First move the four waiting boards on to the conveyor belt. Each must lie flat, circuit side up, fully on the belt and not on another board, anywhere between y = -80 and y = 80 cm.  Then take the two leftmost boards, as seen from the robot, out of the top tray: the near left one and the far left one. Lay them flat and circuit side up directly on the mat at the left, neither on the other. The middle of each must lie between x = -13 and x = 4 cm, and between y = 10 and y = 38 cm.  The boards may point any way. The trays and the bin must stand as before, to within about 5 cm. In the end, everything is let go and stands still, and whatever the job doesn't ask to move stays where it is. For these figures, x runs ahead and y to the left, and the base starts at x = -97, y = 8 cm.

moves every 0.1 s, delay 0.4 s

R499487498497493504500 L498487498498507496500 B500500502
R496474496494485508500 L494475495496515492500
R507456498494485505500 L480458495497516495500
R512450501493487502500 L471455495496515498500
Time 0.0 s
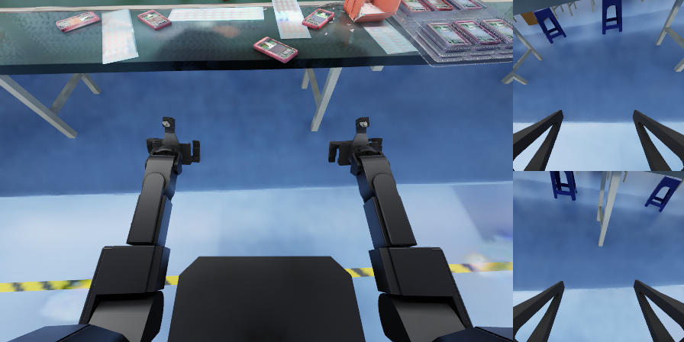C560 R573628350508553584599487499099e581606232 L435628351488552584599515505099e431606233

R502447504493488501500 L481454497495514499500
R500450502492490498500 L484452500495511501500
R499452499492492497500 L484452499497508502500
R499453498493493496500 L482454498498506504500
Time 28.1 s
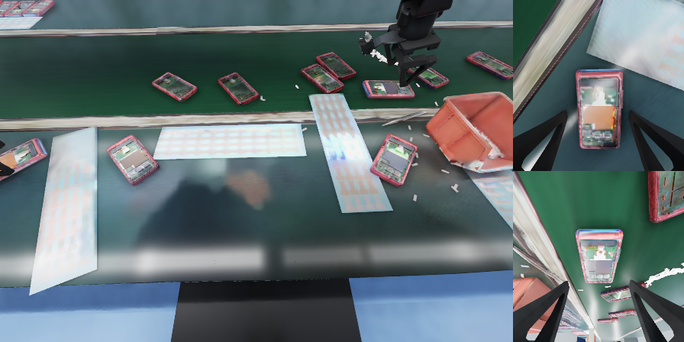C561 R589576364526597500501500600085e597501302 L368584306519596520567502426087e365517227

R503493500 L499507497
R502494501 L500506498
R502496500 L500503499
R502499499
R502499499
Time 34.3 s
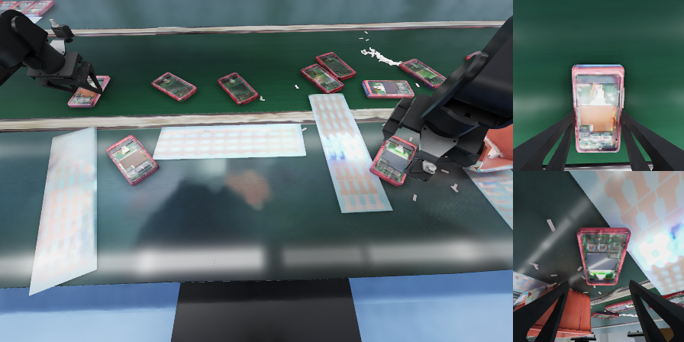C561 R575577306515597520420500559085e627497276 L385587364500596527600500498062e381532272

L499500499500499500523
L502498501501500499506
L504497502
L503497501
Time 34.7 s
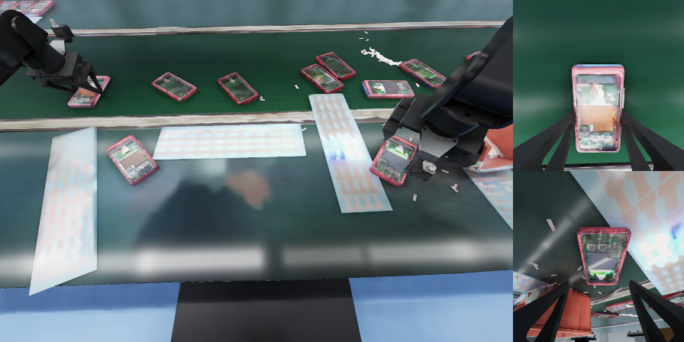C561 R575577306515597520420501559085e627497276 L385587364500596527600500499063e381532272

L502497501
R497505499 L502490501
R494510499 L502483501
R495515498499500500500 L501477502
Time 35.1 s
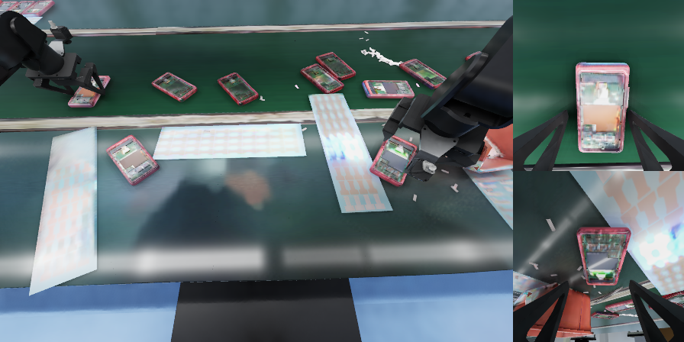C561 R575577306515597520420501559085e627497276 L384588363500597526600500500085e381532272

R497517496 L499472503
R499517494 L497472503
R499513495 L498479503e497485499
R500510496e497501504 L499482503e498485500
R501510496e498501503 L496485501
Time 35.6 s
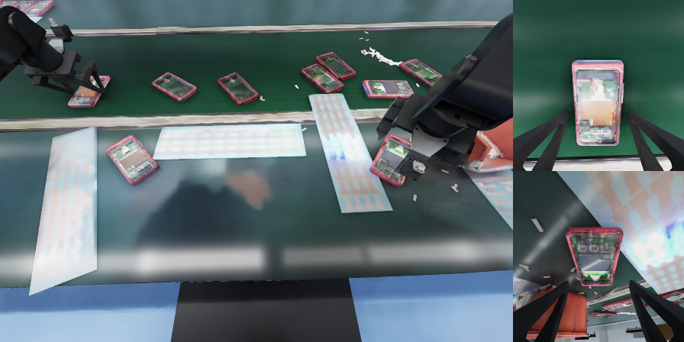C561 R573579308515596523420499560085e625498278 L385585362500597524600500499085e381531272

R502508496 L498487500
R500505499 L499488500
R499505498 L499486501
R499506498 L498486501
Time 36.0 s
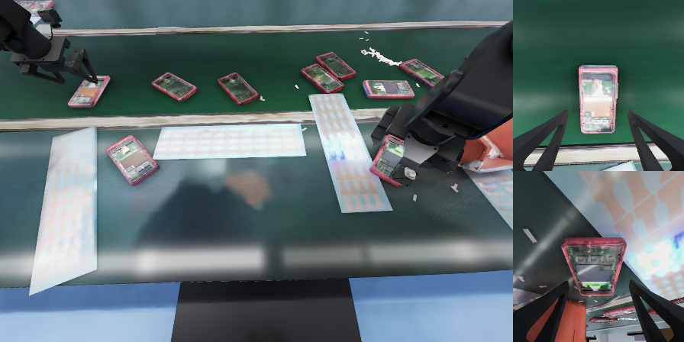C561 R572583307515597522420499560085e625500279 L385579363501597526600499499085e380527272

R500505498 L498490500e498487499
R500505497 L499492500e499488499
R500505496 L496493500
R500505496 L497495500
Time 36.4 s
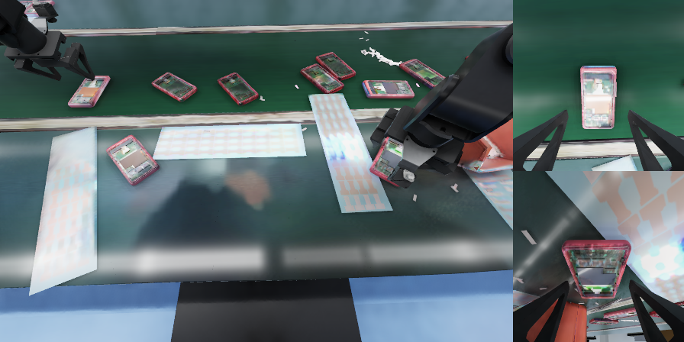C561 R573584307515596522420499560085e625500280 L385576363501597526600499499085e380525272

R500505496 L498496500
R500503497 L498496500
L498496501
L498496501
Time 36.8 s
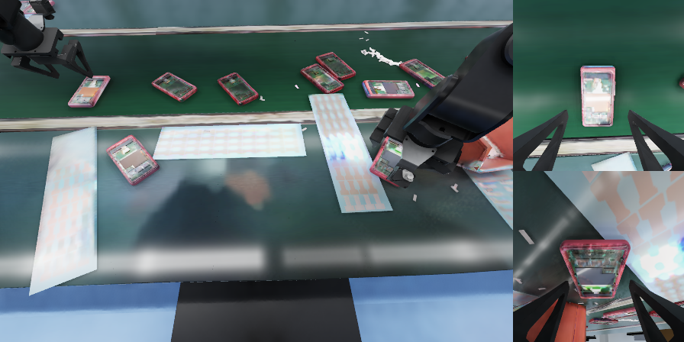C561 R573584307515596522420499560085e625500280 L385575363501597526600499499085e380523272

L499498500
hold
hold
hold
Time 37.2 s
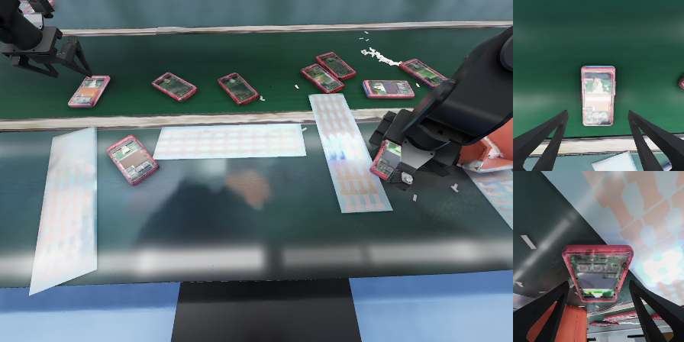C561 R573585307515597520420500560085e625500280 L385574363501597526600499499085e380523272

hold
R500500500500501500460
R500500500500501500460
R500500500500501500460
R500500500500500500460
R500500499500500500460
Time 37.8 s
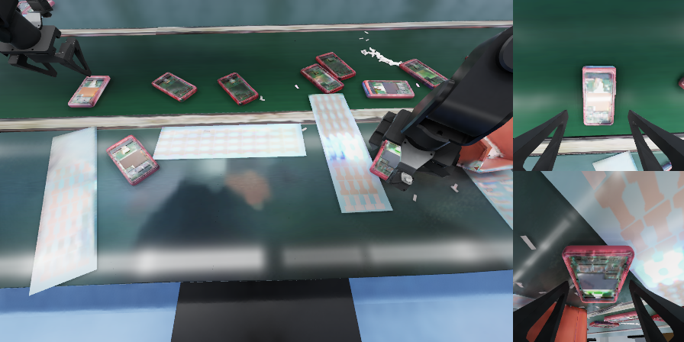C561 R573586307515597521420500560079e625501280 L384574363501596526600499499085e379522272

R500500500500500500460
R500492500 L507500493499503500500
R500484500 L514499485499507500500
R498476504501503500490 L518500480498514500500
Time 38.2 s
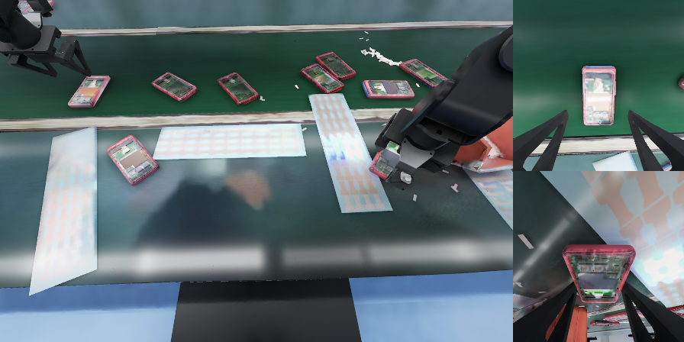C561 R573585307516597521420500560062e625501280 L384574363501596526600499499085e379522272

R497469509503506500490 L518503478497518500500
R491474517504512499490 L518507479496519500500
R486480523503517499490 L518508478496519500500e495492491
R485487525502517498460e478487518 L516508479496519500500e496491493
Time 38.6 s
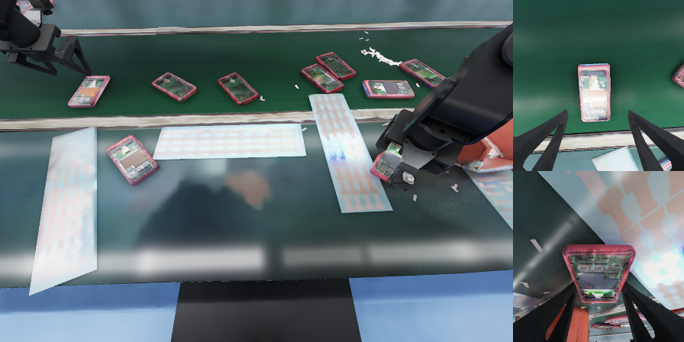C561 R572584305515597517421501562062e624499280 L387572361501596527600501492085e378522269

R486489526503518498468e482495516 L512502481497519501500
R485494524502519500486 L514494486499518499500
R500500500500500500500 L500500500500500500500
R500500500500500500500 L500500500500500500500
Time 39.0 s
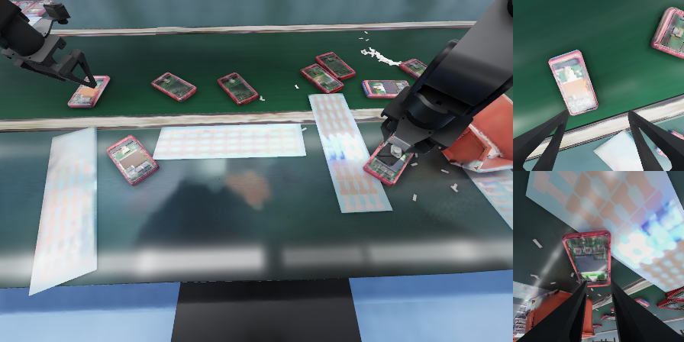C561 R568576309518597515434501575024e619491283 L394574352507597521594501466085e376520265

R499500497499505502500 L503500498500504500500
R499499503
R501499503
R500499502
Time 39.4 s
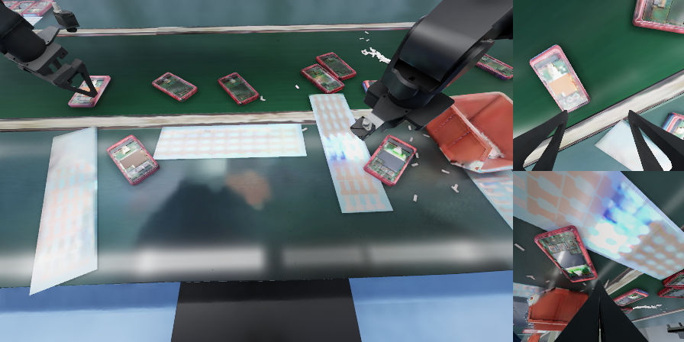C561 R564574315521597513446500584000e614490287 L397574348509598519588501452085e375519263

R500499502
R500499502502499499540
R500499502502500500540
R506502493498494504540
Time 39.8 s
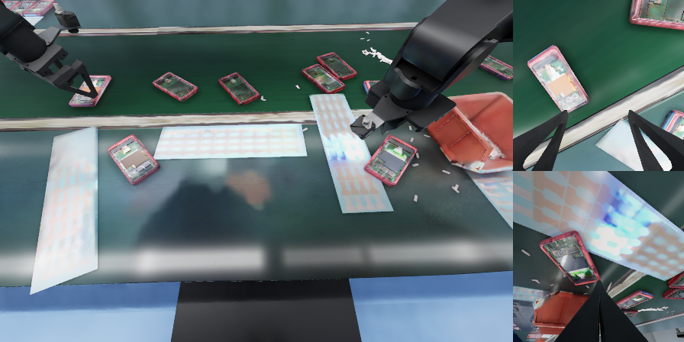C561 R564574314520597511449500586000e615490286 L397574348510598519587501450085e375519263

R512504486495489508540
R516507481493489510540e535527474
R517508480493488510531e534531473
R508506487495493508514
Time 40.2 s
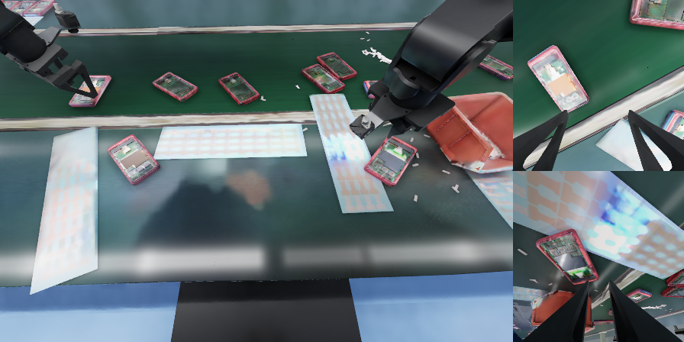C561 R564574315520597513449499586028e615490286 L397574348510598519587501450085e375519263

R504506493497496505505
R502510495497495505500
R503514494496496505500
R506511497498498504500e507510493
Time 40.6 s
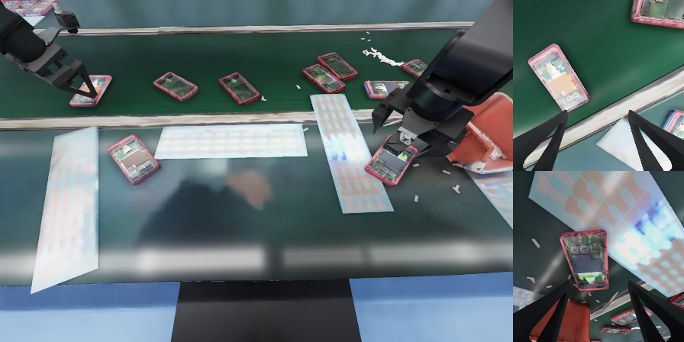C561 R569577309508599507433501574082e624498280 L397574348509598519587501450085e375519263

R505504500e504499495
R504502499
R503502499
R503504500
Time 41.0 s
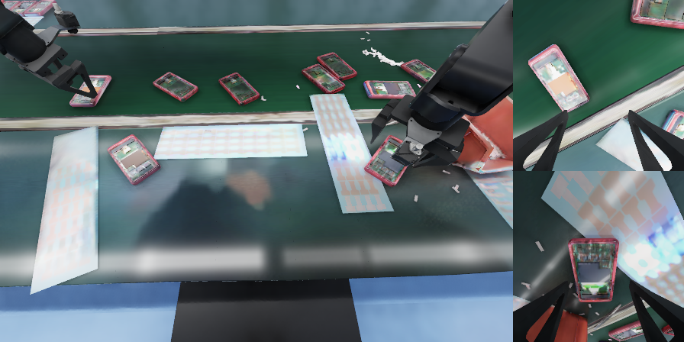C561 R570582307501600502426500567086e627505278 L397574348509598519587501450085e375519263

R503505499
R502508497e500496500
R502505497e499494500
R505501495
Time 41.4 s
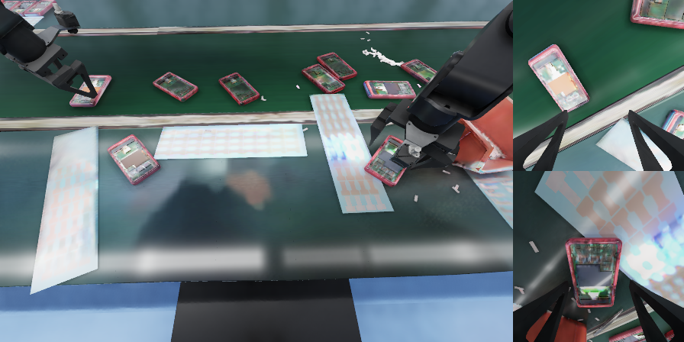C561 R570584307500600502426499567086e627506278 L397574348509598519587501450085e375519263

R502497499
R501497499
R501497500
R501497499
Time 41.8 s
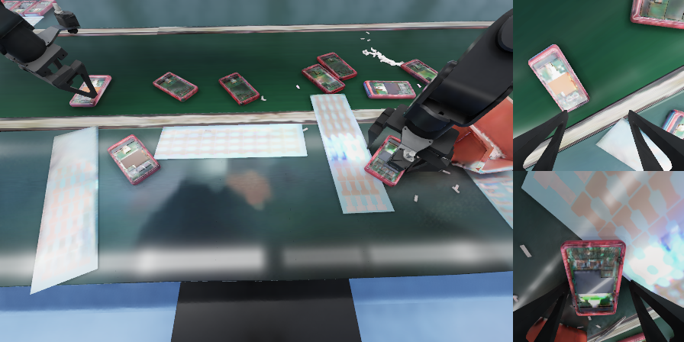C561 R570587307500600501427499568086e627506278 L397574348509598519587501450085e375519263

R501497500
R501497501
R502498501
hold
hold
